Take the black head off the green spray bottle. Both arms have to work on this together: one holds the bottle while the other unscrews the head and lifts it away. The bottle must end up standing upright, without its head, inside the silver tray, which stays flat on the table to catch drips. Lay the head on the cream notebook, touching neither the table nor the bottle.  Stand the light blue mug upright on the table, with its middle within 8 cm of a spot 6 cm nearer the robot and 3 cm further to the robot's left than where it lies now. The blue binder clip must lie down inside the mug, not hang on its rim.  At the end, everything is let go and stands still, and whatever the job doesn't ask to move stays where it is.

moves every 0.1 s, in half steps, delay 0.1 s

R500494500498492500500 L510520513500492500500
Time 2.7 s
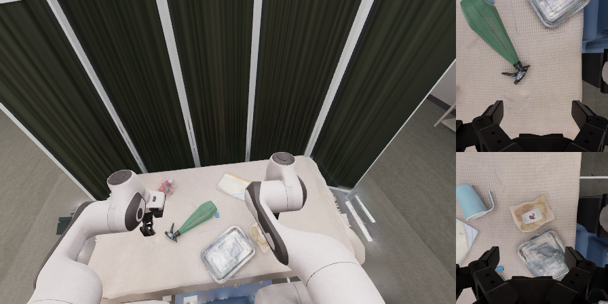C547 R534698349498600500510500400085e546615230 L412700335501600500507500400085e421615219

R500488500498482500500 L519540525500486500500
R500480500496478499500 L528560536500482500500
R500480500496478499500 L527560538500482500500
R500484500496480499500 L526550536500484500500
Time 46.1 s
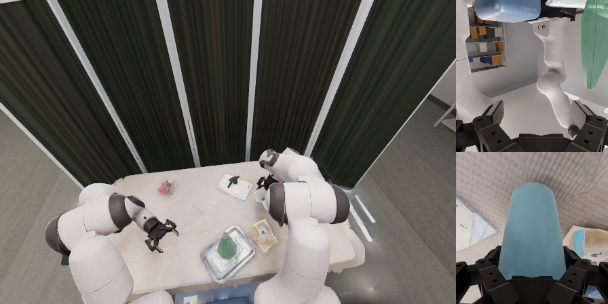C547 R536751393451582469553500415073e548627319 L425728323578488438562500578084e393635310

R495492493480498534490
R495490493480498534490
R497490494480500534490
R499488494480500534490
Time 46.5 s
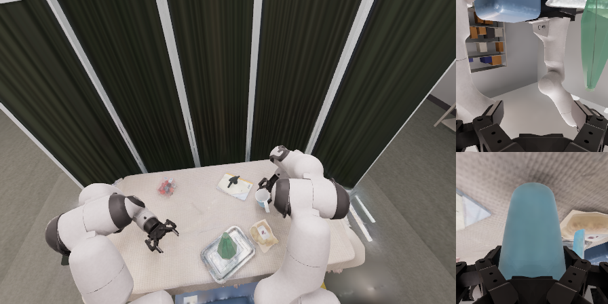C547 R535749390434562457554499416073e555635326 L425728323578488438562500578084e393635310

R499488492480500534490
R499492496482500530490
R497494496485500526490
R496504498495500511490
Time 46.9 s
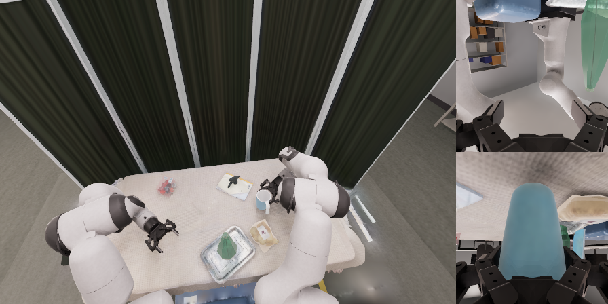C547 R535748388423540451554499416073e561644332 L425728323578488438562500578084e393635310

R498514500502500498490
R498516500507500491490
R497512496505500491490
R498514498505500493490
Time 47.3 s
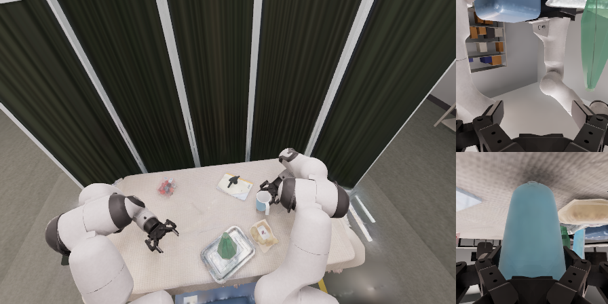C547 R535752388425545452554499416073e561645332 L425728323578488438562500578084e393635310

R500512498505500493490
R500512498505500495490
R498512498
R498506498502500498490
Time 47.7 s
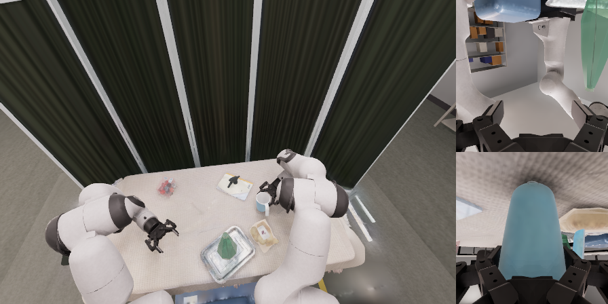C547 R535754388426549453553500416073e560644332 L425728323578488438562500578084e393635310

R498506500500500498514
R498508500500500498512
R500508500500500500512
R500504498500500500506
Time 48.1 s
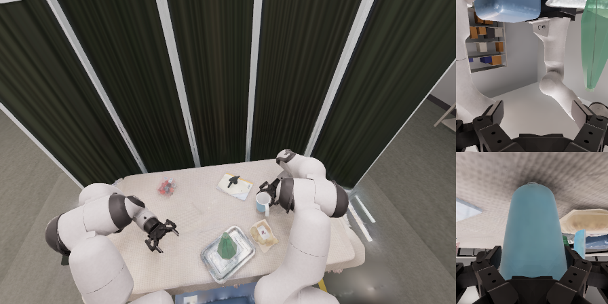C547 R535755388427550453553499416085e560643332 L425728323578488438562500578084e393635310

hold
hold
hold
hold
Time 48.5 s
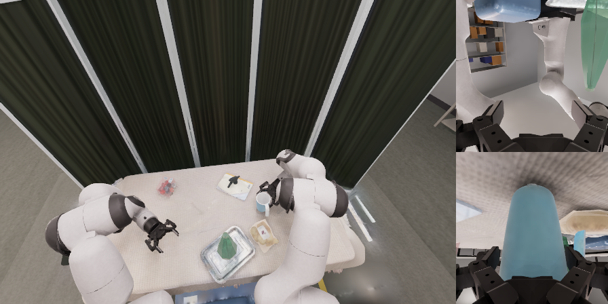C547 R535755388427550453554499416085e560643332 L425728323578488438562500578084e393635310

hold
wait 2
R507494507
R515488512
R530474518
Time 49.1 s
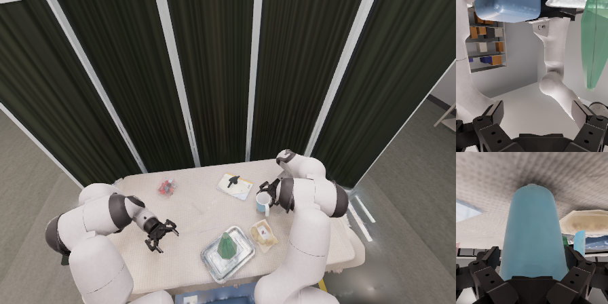C547 R536754389427550454553500415085e560644332 L425728323578488438562500578084e393635310

R542466521
R551450529
R555438531
R551428525
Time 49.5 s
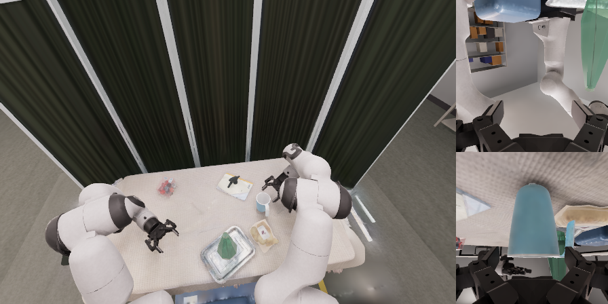C547 R546744395427550454553500415085e563644331 L425728323578488438562500578084e393635310

R546424518
R533432508
R526438505
R512468500
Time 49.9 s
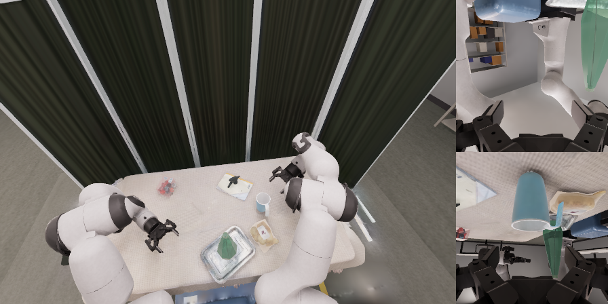C547 R553729398427550454553500415085e566643330 L425728323578488438562500578084e393635310

R504494499
R501508496
R500506498
hold
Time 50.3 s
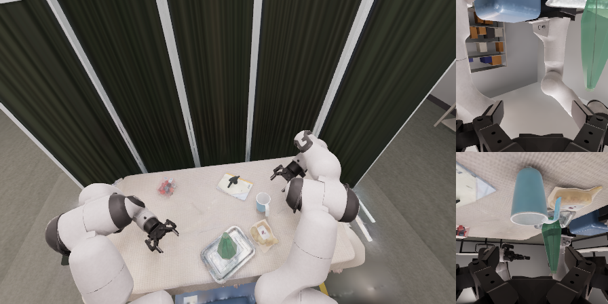C547 R554728398427549453553499415085e566643329 L425728323578488438562500578084e393635310

hold
hold
hold
hold
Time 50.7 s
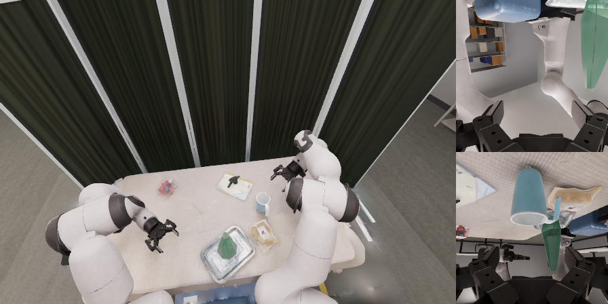C547 R554728398427550453553499415085e566643329 L425728323578488438562500578084e393635310

hold
hold
hold
hold
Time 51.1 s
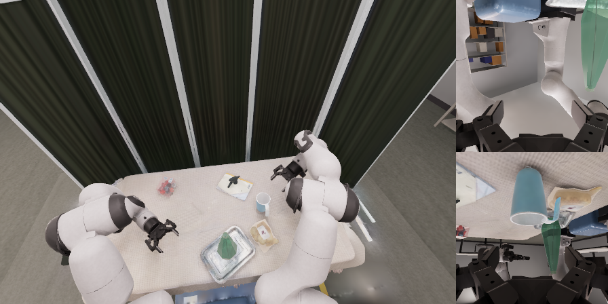C547 R554728397427550453553499415085e566643329 L425728323578488438562500578084e393635310

hold
hold
hold
hold
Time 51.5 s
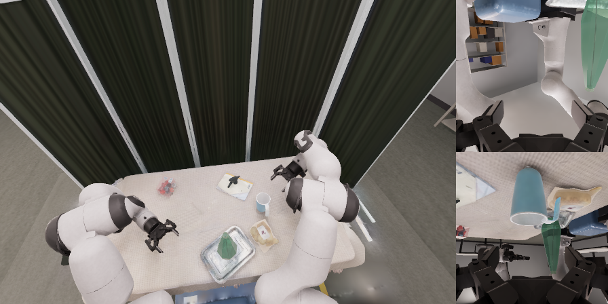C547 R554728397427550453553499415085e566643329 L425728323578488438562500578084e393635310

done
